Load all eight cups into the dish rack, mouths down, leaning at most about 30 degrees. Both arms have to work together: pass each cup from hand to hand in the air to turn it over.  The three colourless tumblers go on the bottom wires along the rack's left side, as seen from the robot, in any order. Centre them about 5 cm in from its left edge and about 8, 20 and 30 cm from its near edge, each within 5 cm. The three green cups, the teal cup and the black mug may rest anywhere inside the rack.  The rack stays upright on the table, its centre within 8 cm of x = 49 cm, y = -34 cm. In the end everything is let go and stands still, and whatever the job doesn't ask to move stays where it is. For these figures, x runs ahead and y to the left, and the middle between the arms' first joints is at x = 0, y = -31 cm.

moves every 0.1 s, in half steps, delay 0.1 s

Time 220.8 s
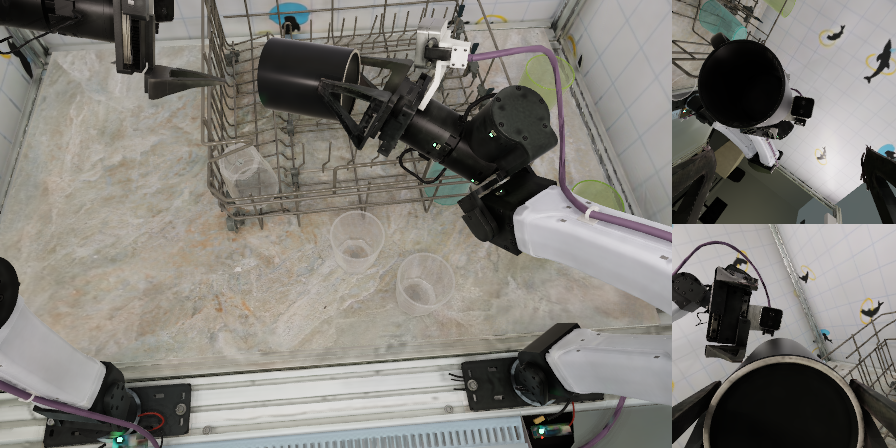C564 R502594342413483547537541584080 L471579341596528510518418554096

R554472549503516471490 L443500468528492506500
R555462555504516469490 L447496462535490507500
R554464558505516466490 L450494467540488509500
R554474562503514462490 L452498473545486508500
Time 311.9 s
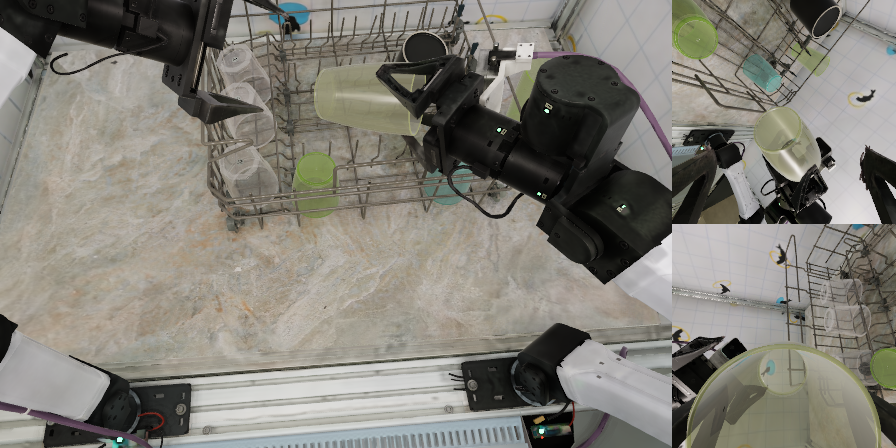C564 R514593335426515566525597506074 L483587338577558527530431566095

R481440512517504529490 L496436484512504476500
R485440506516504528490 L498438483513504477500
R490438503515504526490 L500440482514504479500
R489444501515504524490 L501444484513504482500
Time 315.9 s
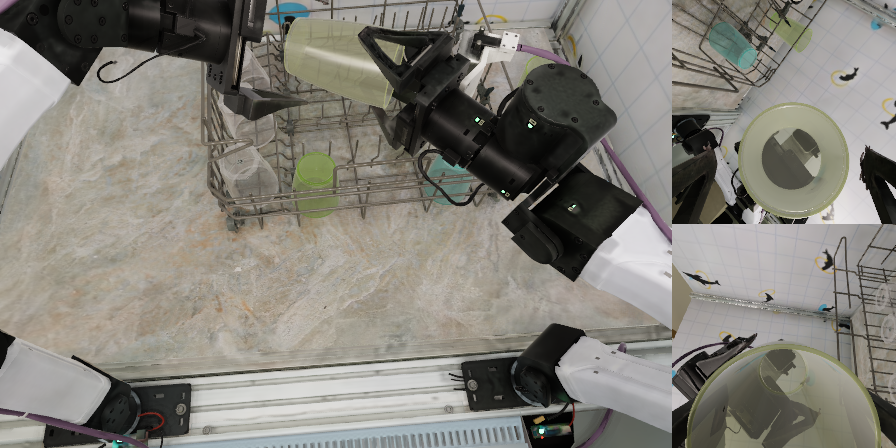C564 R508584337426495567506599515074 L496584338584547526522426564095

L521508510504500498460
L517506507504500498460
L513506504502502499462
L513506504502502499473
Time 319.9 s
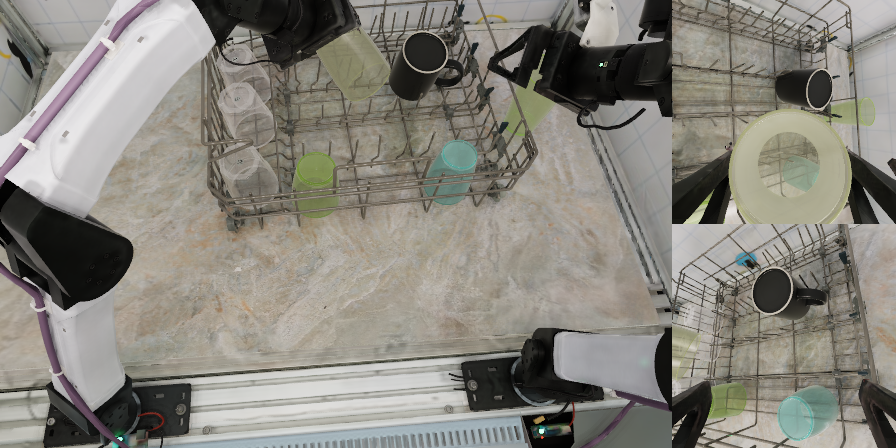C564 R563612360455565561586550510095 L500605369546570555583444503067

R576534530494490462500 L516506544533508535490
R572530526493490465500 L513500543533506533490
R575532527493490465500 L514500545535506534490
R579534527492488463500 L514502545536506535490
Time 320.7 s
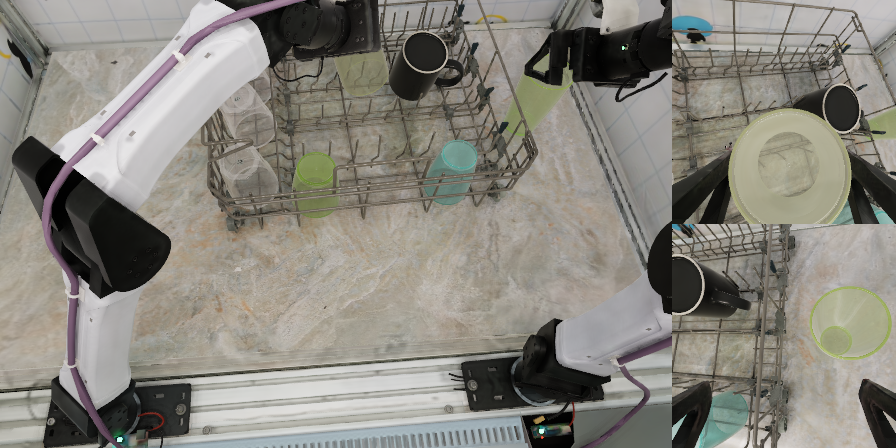C564 R583622372472579554596520519095 L506611378531566568595471486067

R556532512490494476500 L508494534528504528490
R546528510491494478500 L507494530524504526490
R542524508491496482500 L505498527522502525490
R537522506492496484500 L506502524518502522490
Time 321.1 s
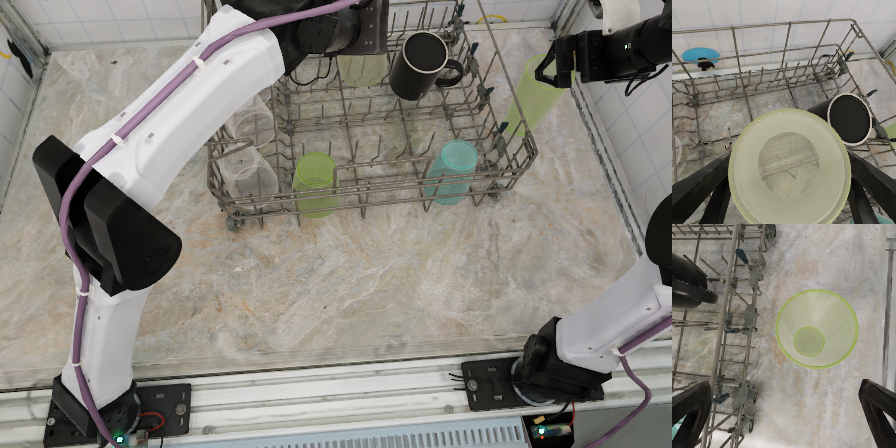C564 R590626375479583551597510523095 L508611382526562574597483480067

R532516501492498488500 L504498521515502517490
R527516500493500490500 L505494518514500515490
R525514501493500490500 L505494518514500515490
R525516501491500491500 L505498518514500515490
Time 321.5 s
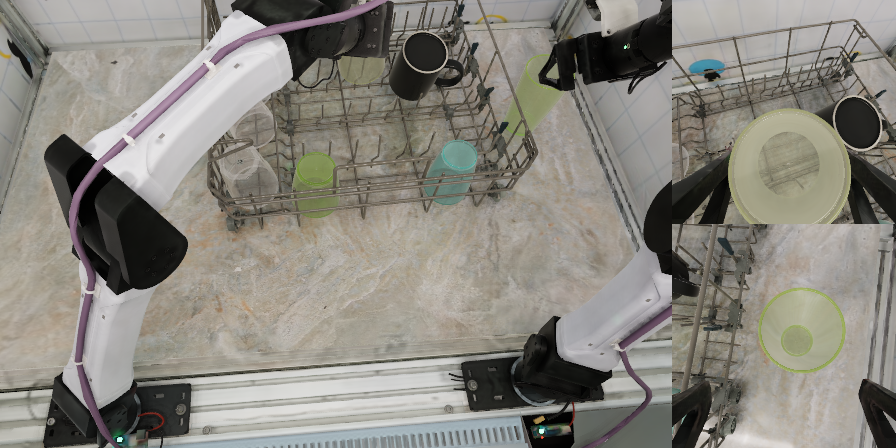C564 R593628377483585549596503526095 L508612383523560577597491479067

R526518502491500491500 L506498517514502515490
R525518501492500493500 L506496515514500513490
R521516496493502495500 L502500513510500511490
R517510494494504496500 L501504511507500510490
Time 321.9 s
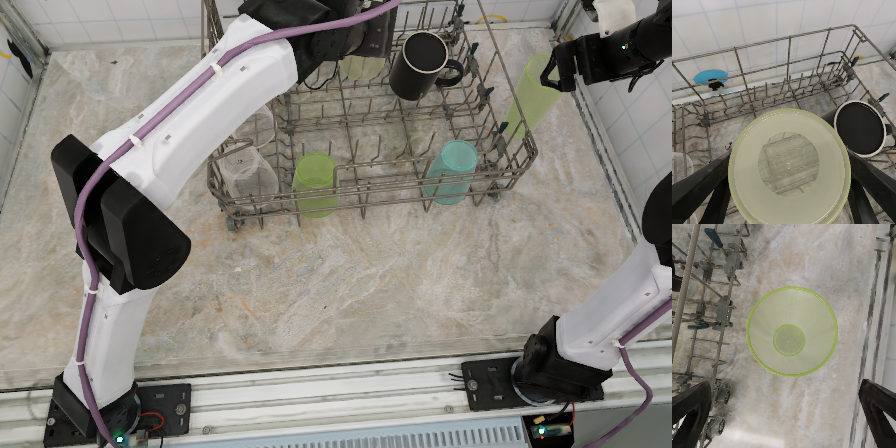C564 R594630378486587548596500528095 L509611384522556580597495477067

R515506494495504498500 L500508509505500509490
R513506495496504500500 L499510507503498510490
R512506494 L499512507503498510490
R512506494496504500500 L499510507502498508490
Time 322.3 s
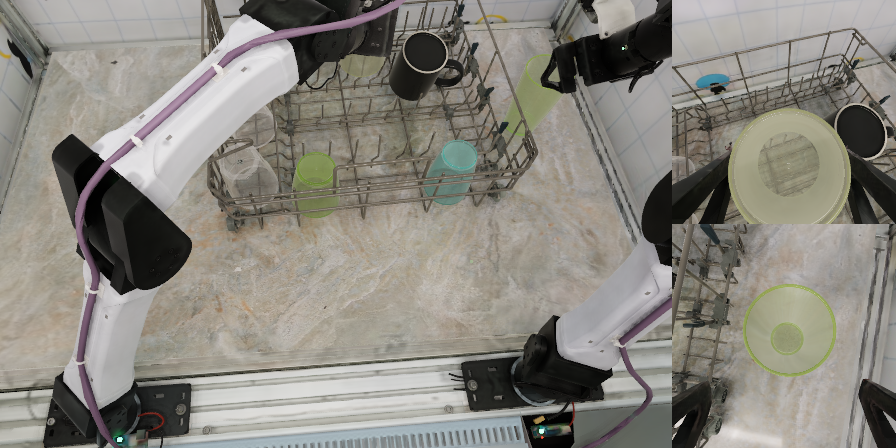C564 R595630378486587548596500528095 L509611385520556580597497477067

R511506495 L500502504
R507506496 L501490502
R504504498 L500484500
L500486500
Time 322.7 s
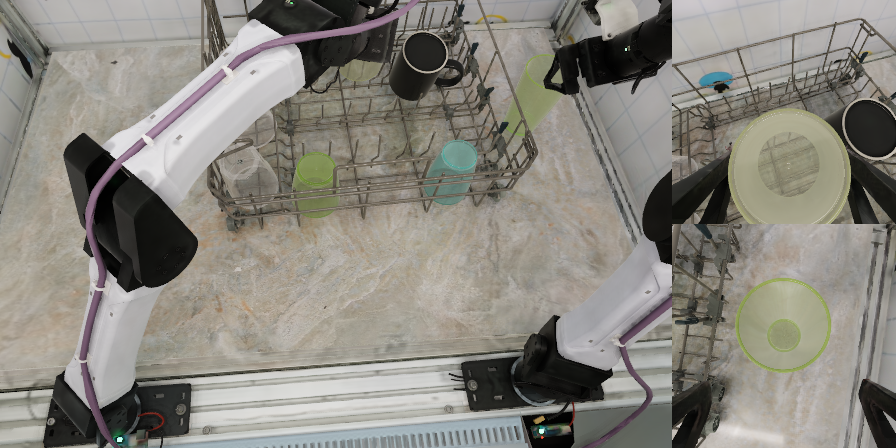C564 R596631378487588546596500527095 L509612386519556581597500478067

L499496498
hold
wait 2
R497522511 L497522499503502501490
R492544524 L498544501506502504490
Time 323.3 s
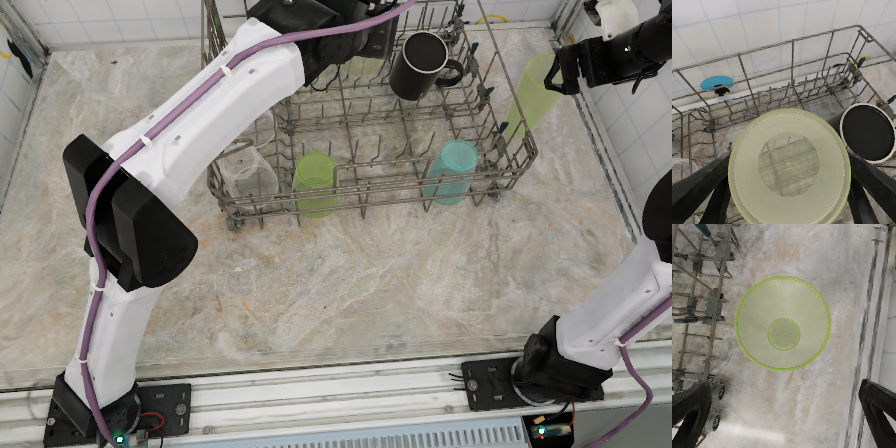C564 R596631377487588546596500526095 L509612386519555581597500478067

R490564537 L501568493504500507490
R486580543 L504552487506500504490
R479572551 L507522496505500497490
R477556559 L503514505502500495490
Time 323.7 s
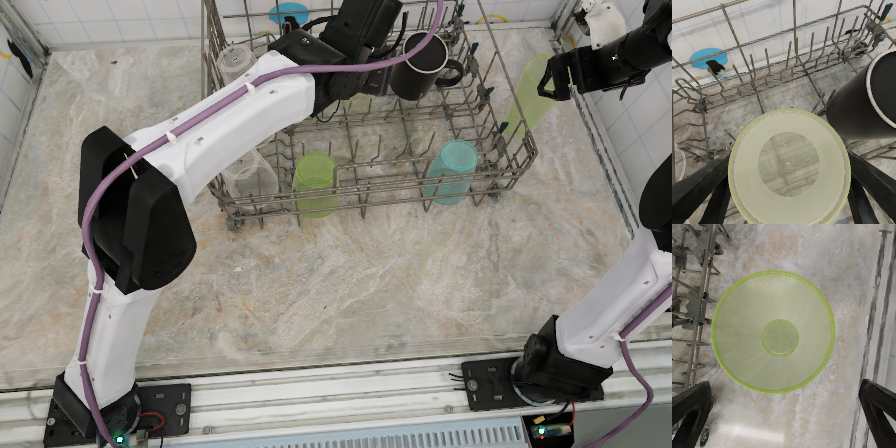C564 R597640381487589544597501526095 L509630385515561578597506477067

R477538559506500499500 L495520521490498494490
R481524555509502500500 L491544531482500496490
R486506548511502499500 L493562530476500497490
R488498538511502499500 L482586523470500499490
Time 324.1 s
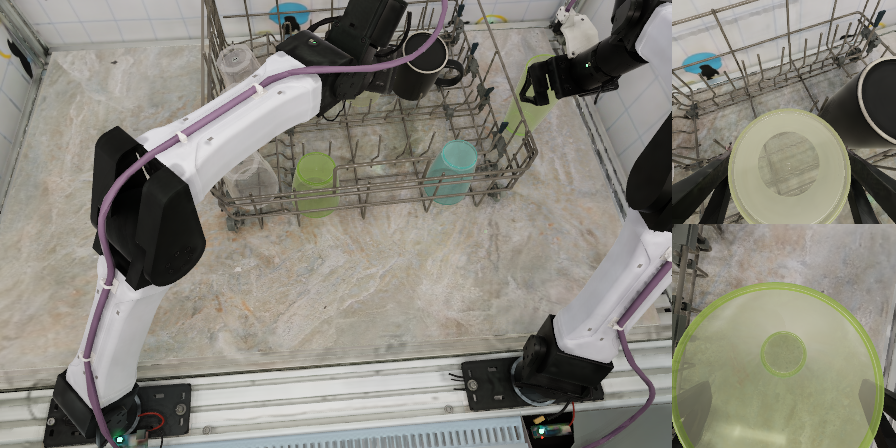C564 R594648387487590542596502526095 L512631389517561578597504476067

R490494530509500500500 L481580507471500501490
R490496523509500500500 L488562499479500498490
R488498520506500499465 L495536494485500497517
R489498517506500499465 L495522496488500495517
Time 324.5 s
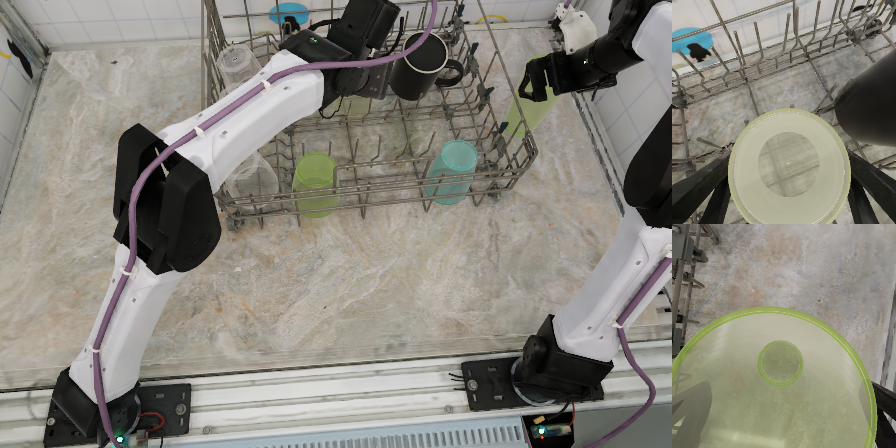C564 R595648389487589544597501526080 L510640390515567572597505476068

R488498515506500499481 L495520496491498496515
R488498515507500501481 L495524494489498497500
R489498514505500502481 L493526495489498497500
R492500511 L493526495489498497500
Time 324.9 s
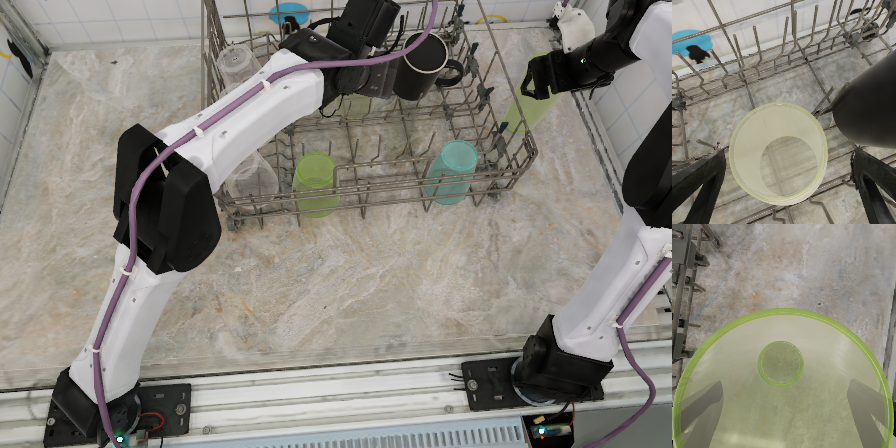C564 R594648390488588545597500526080 L510639390516567573597504476082

R498482496 L490514485488498499500
R503460485 L486500478489498501500
R503432480 L484472465492500502500
R506404477 L485442458
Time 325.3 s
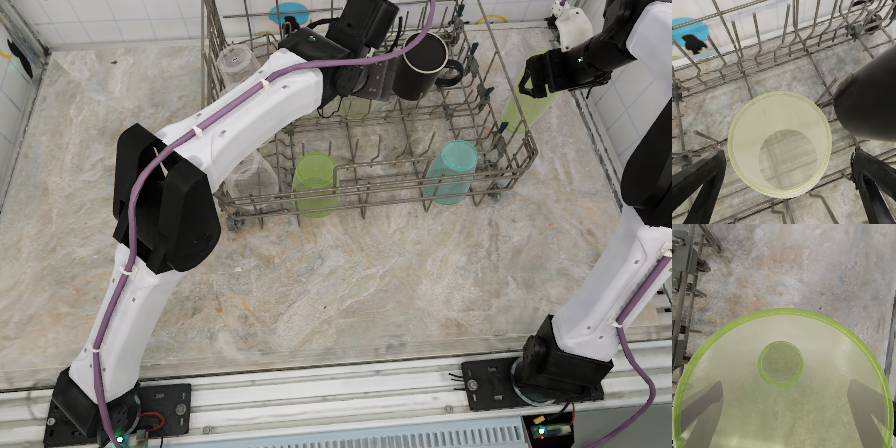C564 R593647390488589545597500526080 L509641389515570570597503477082

R508376471505502504490 L485414449499500494513
R509366460505504511490 L485386445503500487513
R507362444506510520490 L482372444507500478507
R507352436507514526490 L486376442509500473500
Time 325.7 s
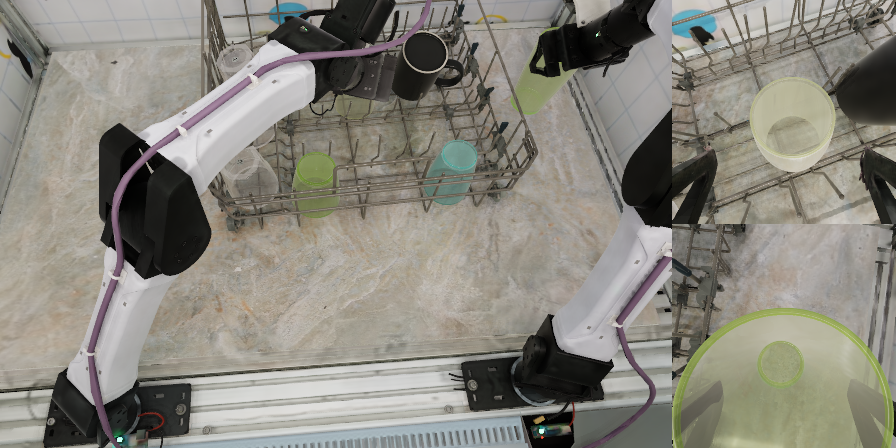C564 R595634390487587547597501524080 L506632384516571569598500478095

R496342430508516534490 L486392442507502470500
R488372441507510528490 L496420462507502474500
R476378436508510532490 L500420464511502469500
R463384432506512538490 L499416462513500464500
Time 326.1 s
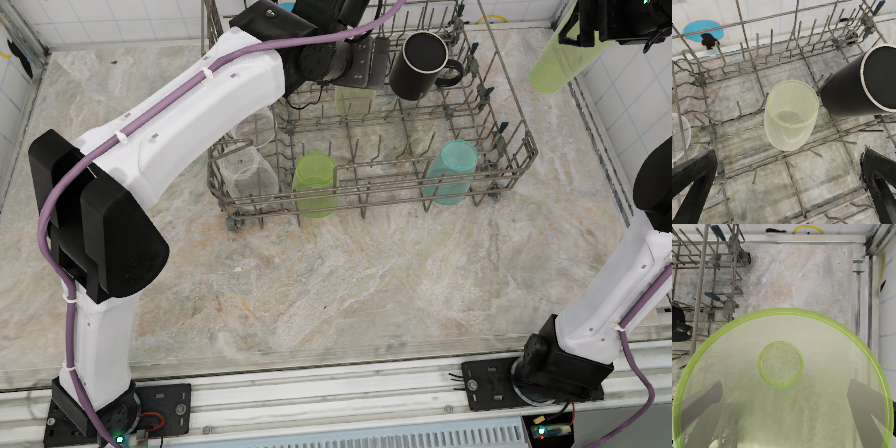C564 R597618386482583552598511516080 L504622377522568569597490478095

R456374428505514545490 L492404454514500457500
R437368426505516549490 L491380455521500449500
R420370427505514554490 L492370454525502444500
R404390428499512555490 L488380459524502445500
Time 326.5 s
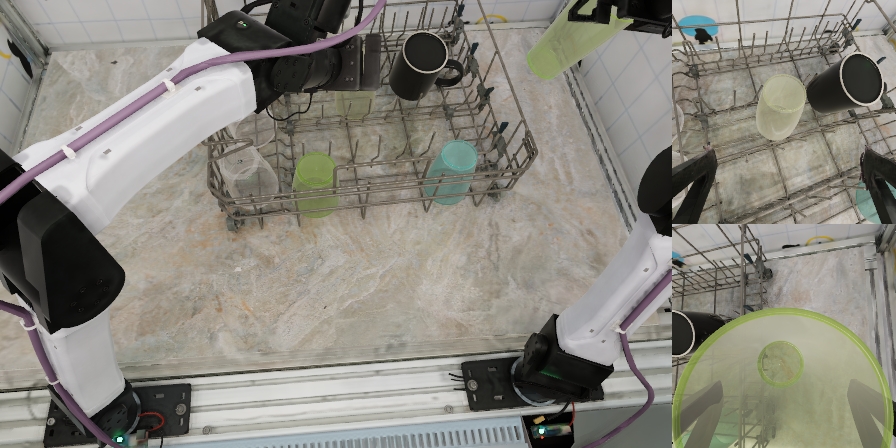C564 R593607382473579555596526509080 L502616370531564570595477479095

R398404433497508555490 L486390464524500447500
R405418443497504547490 L491408473520500456500
R402424445497502547490 L492416471520502456500
R402426445494502546490 L490414467522502455500
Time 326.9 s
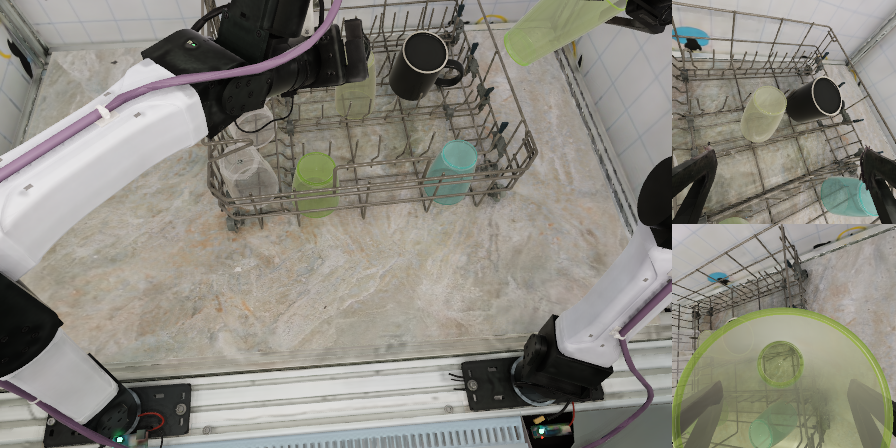C564 R580598378459573555588548501080 L500606365543551574588458478095

R407430446495502543490 L484418465521502458500
R400434446492500545490 L483406466522502455500
R400438446490498546490 L483400466524502454500
R407440451491498543490 L482410464523502457500
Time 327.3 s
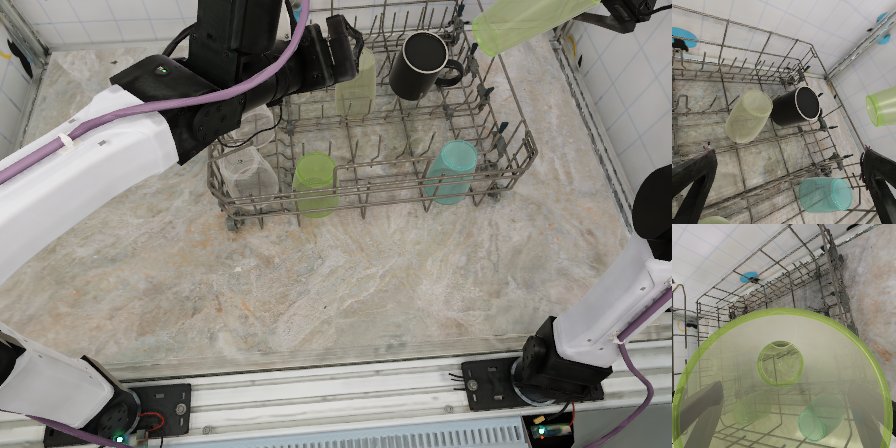C564 R567592374448568552577563495080 L497601360550541577581445477095

R406438454493498544490 L481414463522504455500
R406434456494498546490 L480414461524504454500
R411432458497496542490 L479418464523504457500
R409428459495494543490 L479414459525504456500
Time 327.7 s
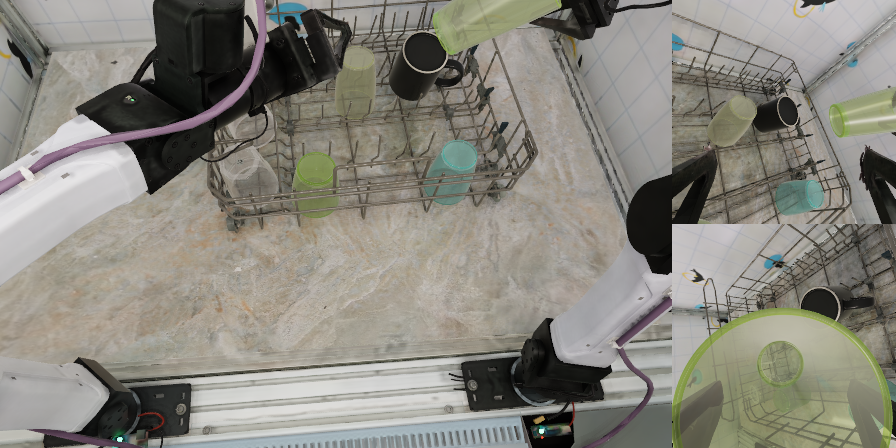C564 R554590371437562547565575489080 L494596356555529578570433475095

R409426459494494546490 L477410456525504453500
R418432459494494541490 L476418458524504459500
R417430457493492544490 L475414459525504456500
R415422456493490544490 L471414456526504455500
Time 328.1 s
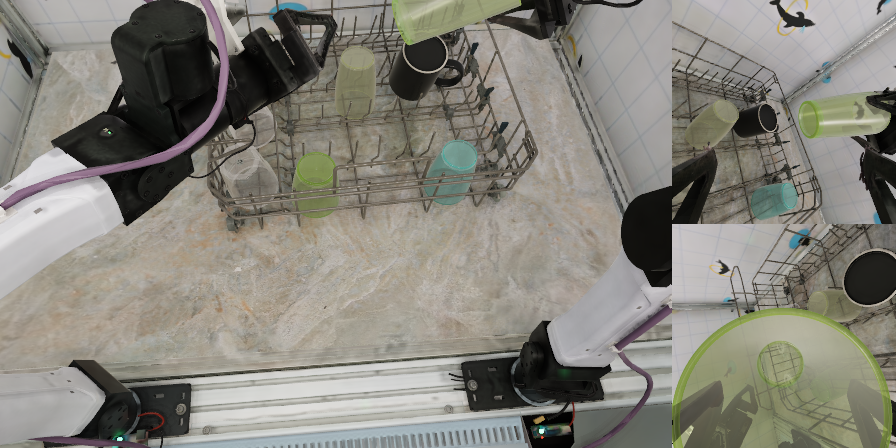C564 R541586369427554542551584482080 L491590351559515580558424471095

R427426459496490540490 L475424459523504461500
R423424456494488541490 L473422456524504459500
R423422452492488545490 L470418455526504455500
R440426454494488537490 L473432460524504463500
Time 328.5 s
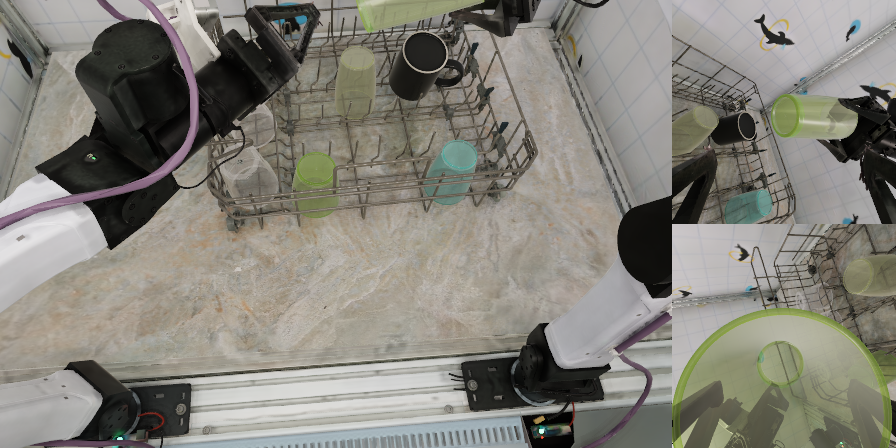C564 R531583368419545537539589476080 L488585348560503580547418468095

R440422452494486537490 L472428458524504463500
R445420454496486536490 L472426458524504463500
R452428455499486532490 L473436460521504467500
R457430450498486530490 L475438464520504469500
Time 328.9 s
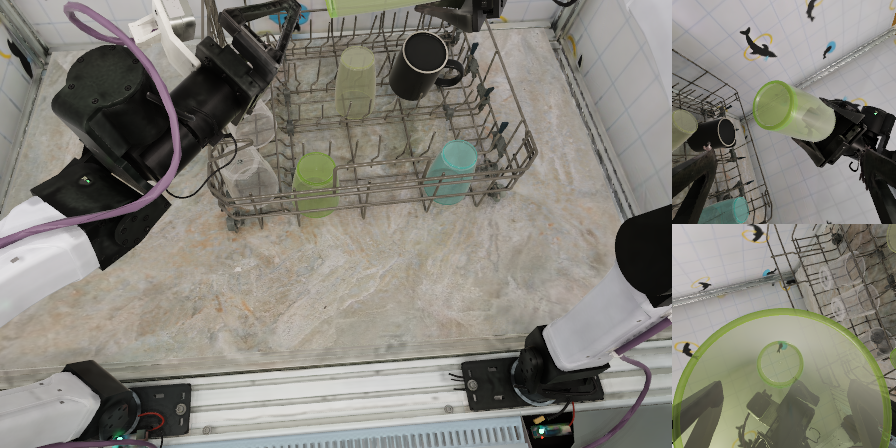C564 R520579366411535531525591468080 L485580344559489580533413464095

R464430451500486527490 L476442467520504474500
R468430451501486524490 L479448468519504477500
R473434451504486521490 L479452468519504479500
R480440452505488518490 L482454469517504480500
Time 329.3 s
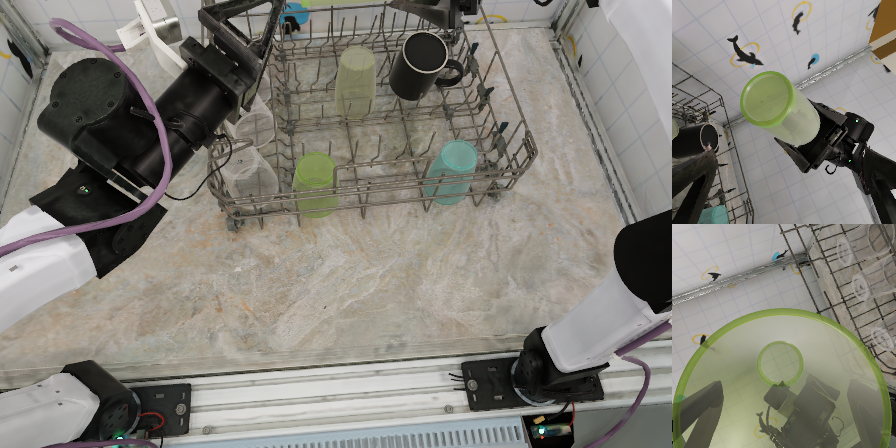C564 R514575364408528526517591463080 L484577343558482579525411461095

R485446454506488515490 L483458471516504483500
R489446452507488514490 L484460472517502485500
R489446452509488513490 L485462474516502487500
R488448450509488513490 L485464476516502487500
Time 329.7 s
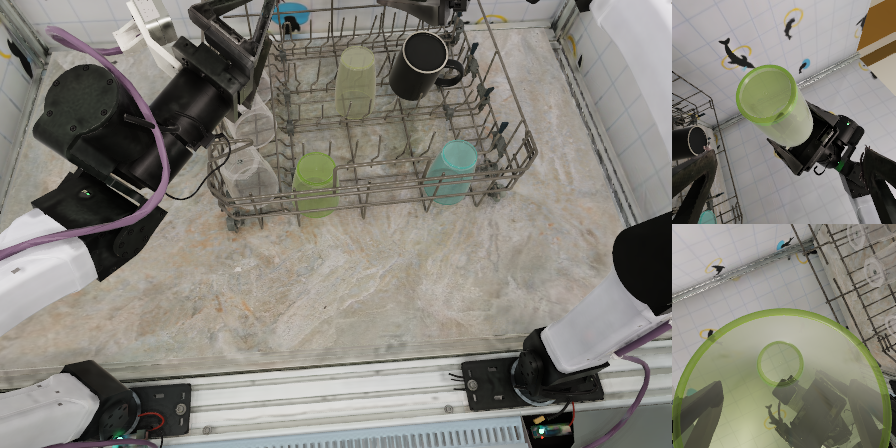C564 R511574363406525524514591460080 L484575343558477578520411459095

R491450453510490511490 L485466476514502488500
R497452454512490510490 L486472478513502491500
R503454458514492509490 L487476480512502492500
R504454460513492507490 L487480480511502495500
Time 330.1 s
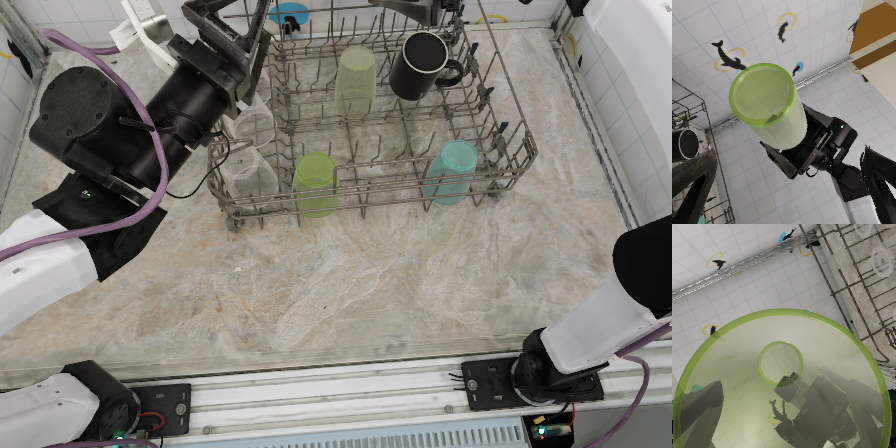C564 R509573362405523522512591459080 L483573342557474578517411458095

R504456460513492507490 L489482479511502495500
R504456460513492507490 L490480480509502495500
R504460464512494505490 L492480484509500495500
R503472476509496504490 L495484491505500497500
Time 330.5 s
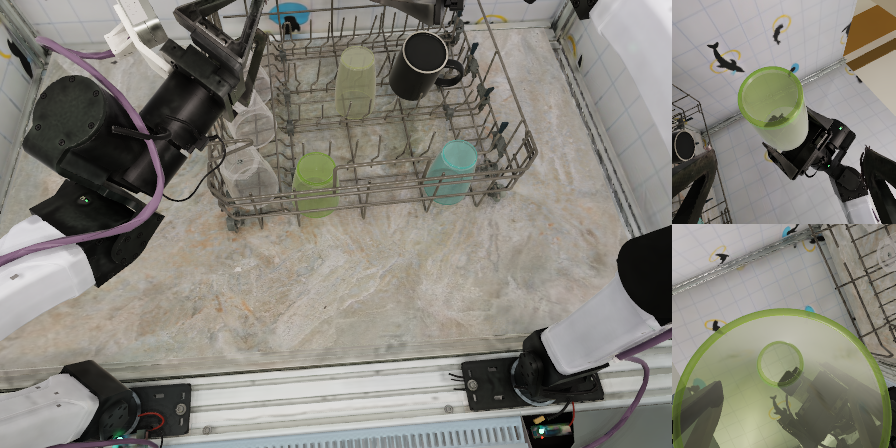C564 R510568358404520521511592463080 L482571340557470576515412454095

R501492493
R498508505 L503506501
R498516510 L503506501
R500512509 L503506501
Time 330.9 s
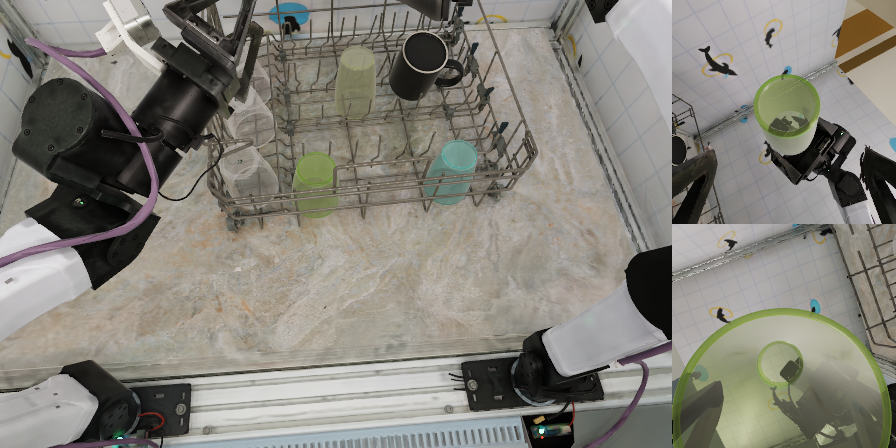C564 R510566356404518520510593466080 L481570339557468576514413453095

R500510509 L503506501
R499508507 L501506502
R499508507 L501506502
R499508507 L501506502
R499508507 L501506502
R499508507 L499506503
R499506507 L500506504
R499506507 L501506502
R499506507 L501504502
R499506507 L501504502
R500504504 L499504503
hold
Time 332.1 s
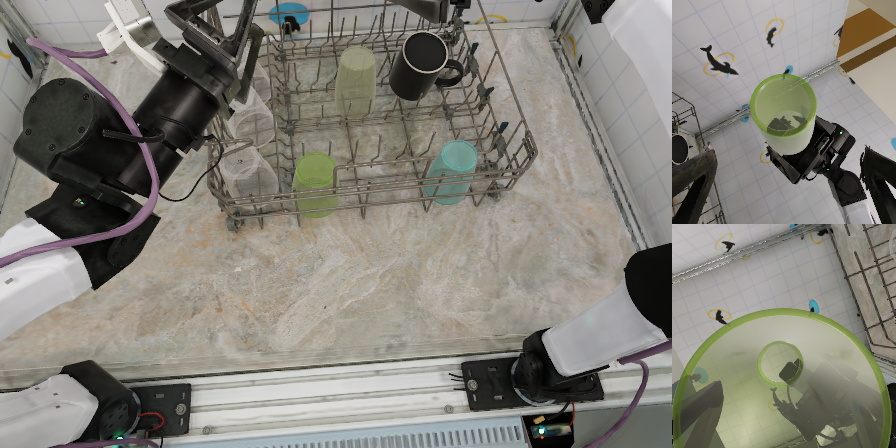C564 R510567357404518520510593465080 L482571340557469576515413454095

hold
hold
hold
L515492526501506502500
L530484550503510501500
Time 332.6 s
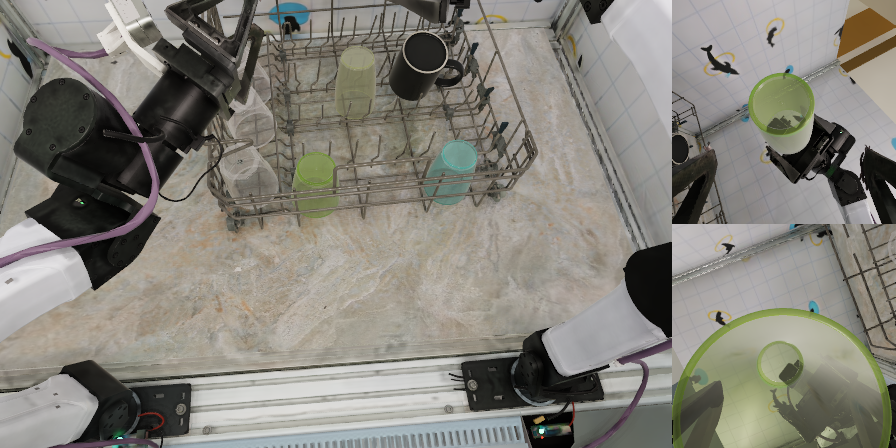C564 R510567357404519521510593465080 L482571340557470576515413454095

L540478560503514501500
L544464559506514499500
L544448547509516495500
L538446534510512493500
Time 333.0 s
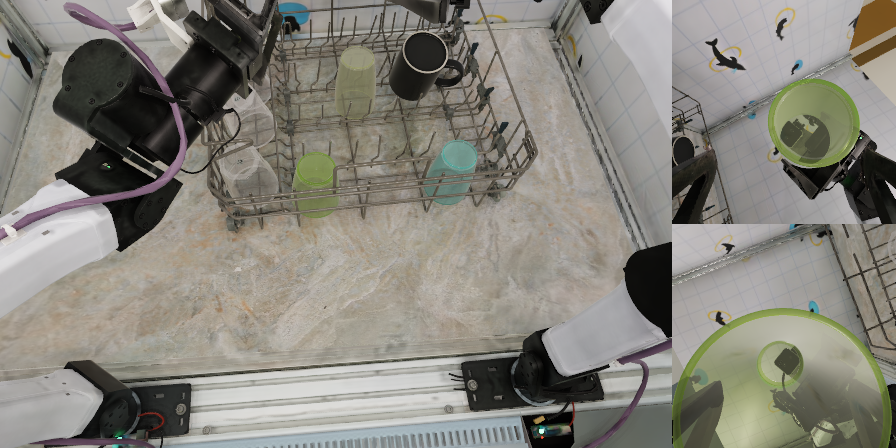C564 R510567357404519521510593465080 L488572351561473575516412455095

L532456526507510492500
L522468516504508494500
L520468512504506494500
L514470506504506494460
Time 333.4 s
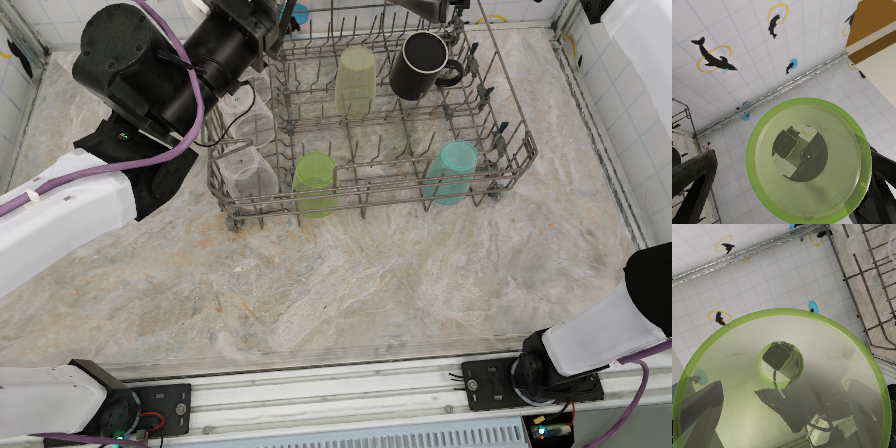C564 R510567357404519521510593465080 L491569355562471573515413453095

L512478505504506494460
L510484506502504495463
R501496497 L510488506500504496475
R499496498 L510490506500504496475
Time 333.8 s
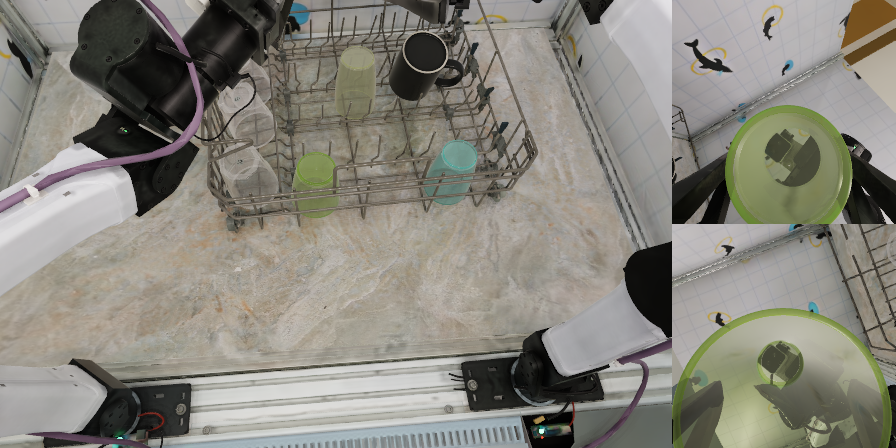C564 R510568357404519521511593464080 L491567355562470573514413452066

R499496498 L508488507500504496475
R499496498500498500517 L507488505
R497496495500496500517 L505490504
R496496493500496500513 L503490501
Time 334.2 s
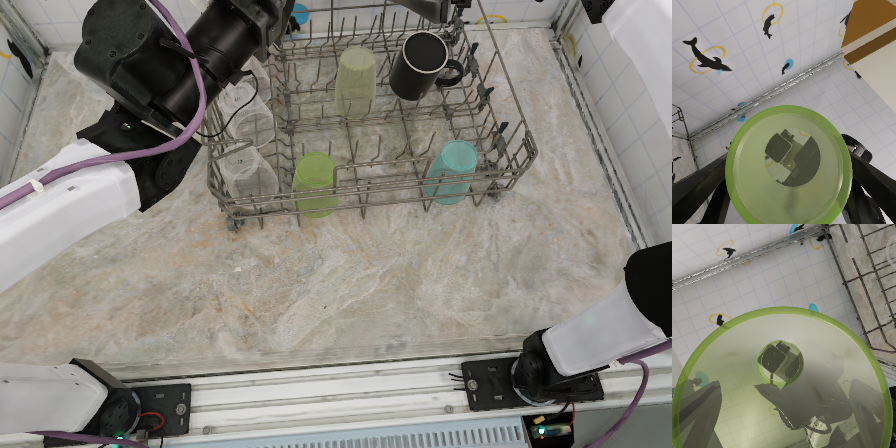C564 R510568358404519521510593464095 L492568356563471572514413453066

R498498496 L499484494
L495476489507500496490
L495478491507500496490
R517500498 L488484486505500497490
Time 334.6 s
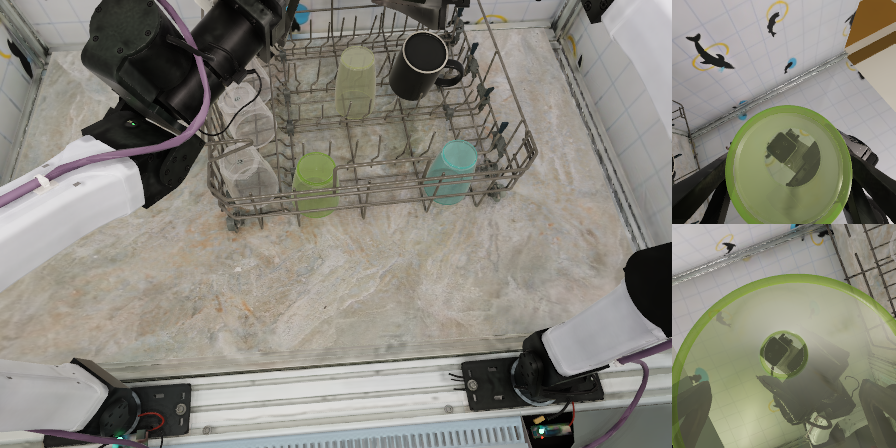C564 R510566357404518520510593465095 L492568357563471573513412454066

R531500495 L482484482505500497490
R558498490 L467486479505500497490
R581494487 L453486475505502497490
R581496479504504495500 L451496478505500504490
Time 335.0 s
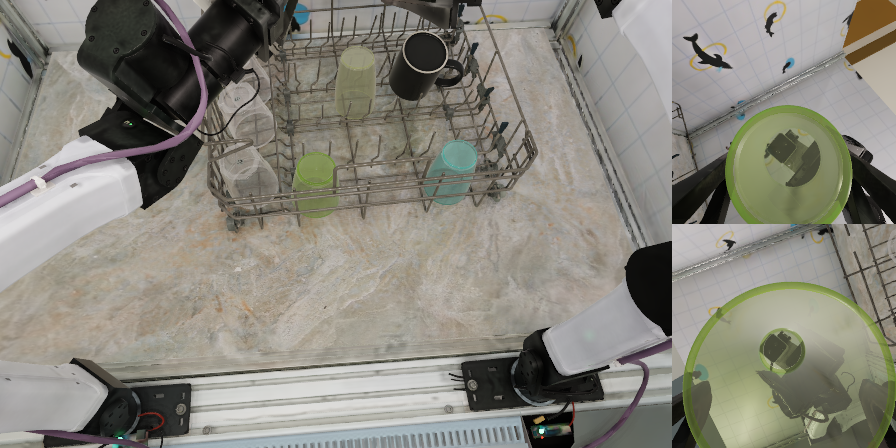C564 R516566357404518520510593465095 L491566355563470572512413453066

R570500466512502492500 L456508489502498513490
R553510455519502484500 L474524498498498521490
R550508448526504480500 L485540506494498532490
R544508441535506475500 L493548513494496541490
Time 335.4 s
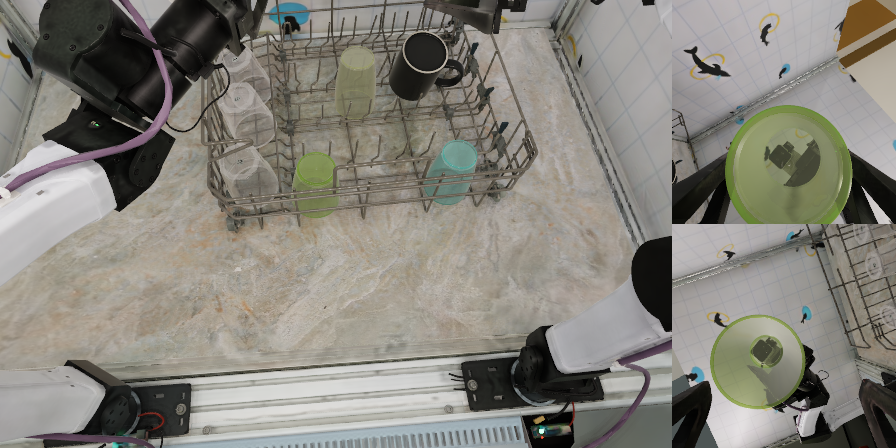C564 R524568356405522523514594469095 L485565355563471572515414452066

R543512444539510471500 L495542516497496547490
R540528450540512464500 L497534520501494549490
R541544461538514460500 L499536525500494552490
R542556467536516457500 L503552532496494558490
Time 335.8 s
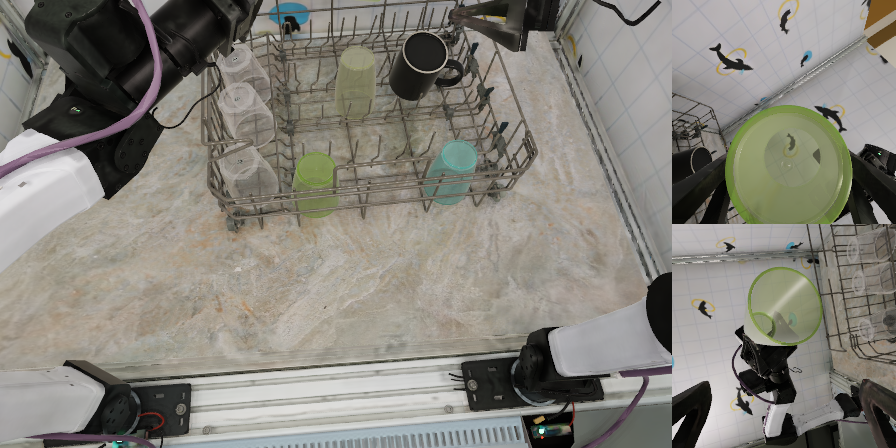C564 R528567348408527529525596490095 L485568357566484574531417454066

R543560469535516455500 L508570541493494560490
R544556468537516454500 L508584546490494564490
R544552468537514454500 L505590545489494566490
R543552469537512454500 L502586544489494566490
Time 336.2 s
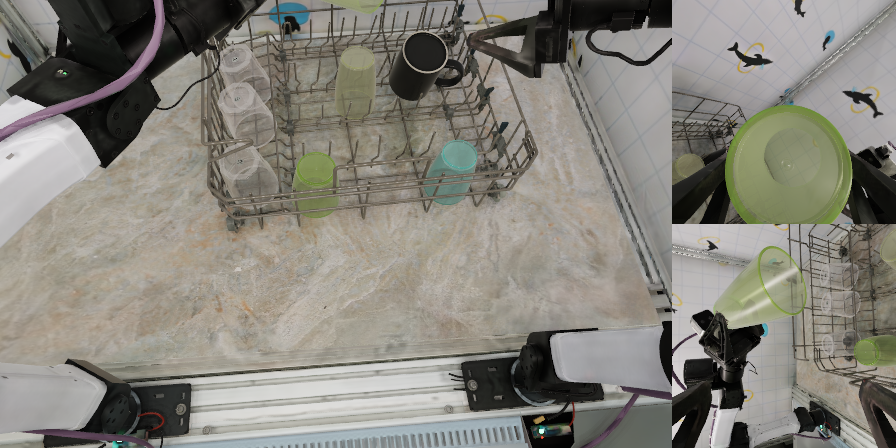C564 R533574343417538540545589509095 L487573363566503575553428456066

R541554470536512452500 L500582540492494567490
R542556472536512452500 L499580541492494567490
R542552472536512452500 L494584541493492569490
R542548472538510451500 L495586539491494570490
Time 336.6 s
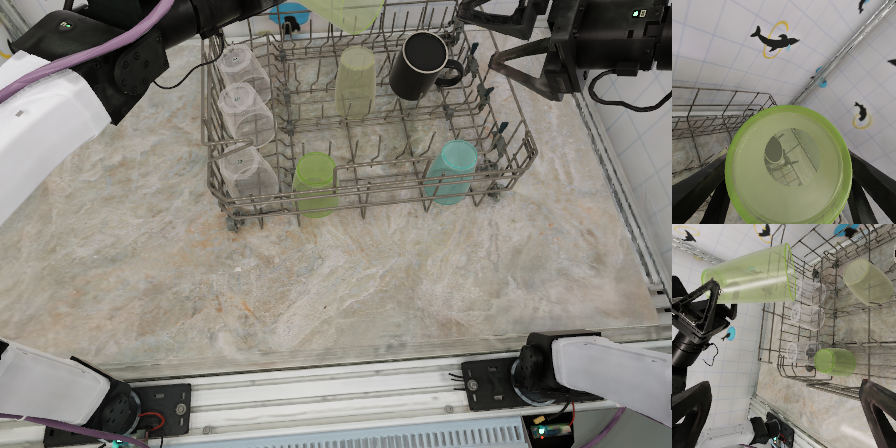C564 R538581338427547550563575522095 L488579370562522576571444458066

R542542476540510450500 L497588533491494570490
R542540481542510451500 L496586531490496568490
R544536484542510451500 L493586530492496567490
R546532490545512452500 L490584530491496565490
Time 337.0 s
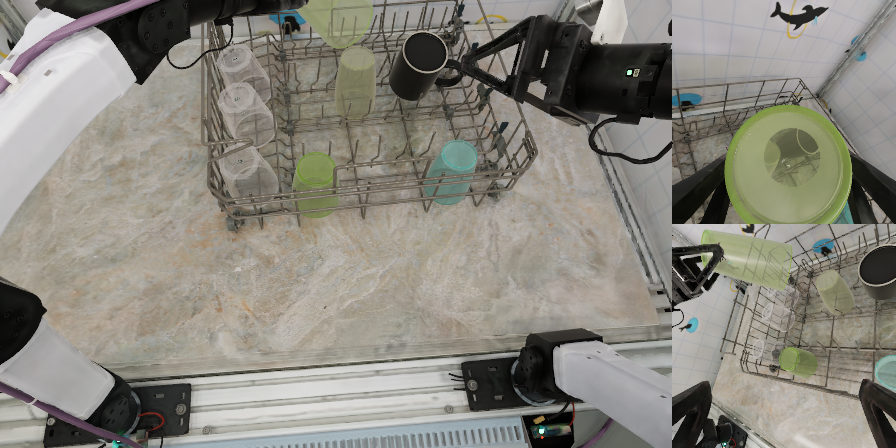C564 R541587332438552558577555533095 L489586375552539576585465460066

R547526491545512452500 L489586526491496565490
R546524494545512452500 L490584523490498564490
R546518497544512455500 L489580519491498561490
R539512505534512465500 L486566512491498548490
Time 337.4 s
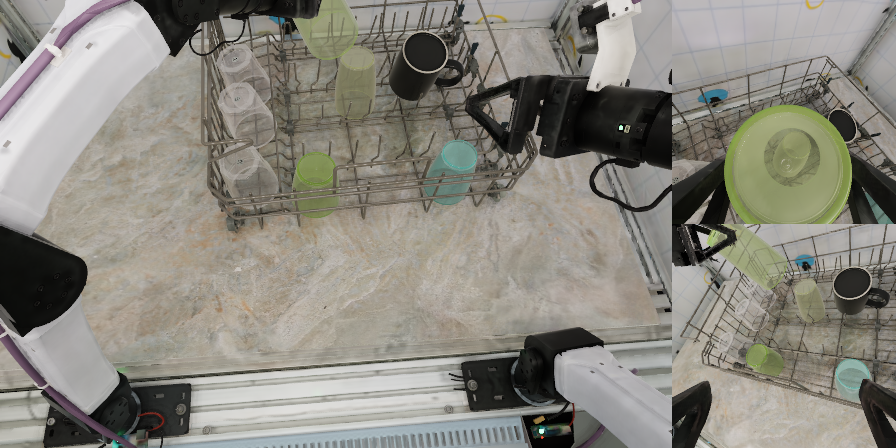C564 R545591328447552567585534540095 L490592379542551575591483461066

R536508509529512469500 L486562507492498542490
R532506510527510473500 L486558507492498538490
R530510507524510476500 L491552509495500534490
R528504506522510482500 L493548508495500530490
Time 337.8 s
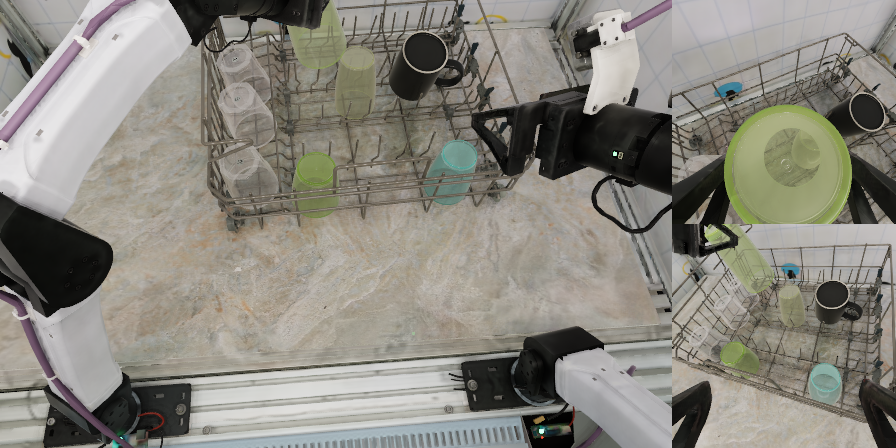C564 R548593327455551573589516543095 L490597381533558575592497461066

R525500505521510485500 L494550505494500528490
R523500506520510485500 L495548507493500526490
R522502504518510486500 L497546508495500525490
R523502506516510487500 L496546506494500523490
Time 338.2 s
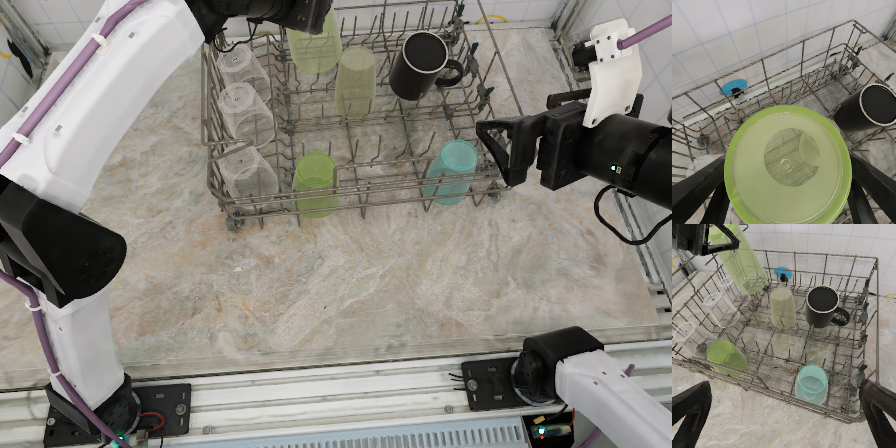C564 R549593327458549576589508544095 L490599382530560574592502461066

R522502507513510491500 L495544503493498522490
R518500509512510494500 L494538501494498519490
R515500508509510495500 L492532502495498516490
R514498506510508497500 L491532500496500513490
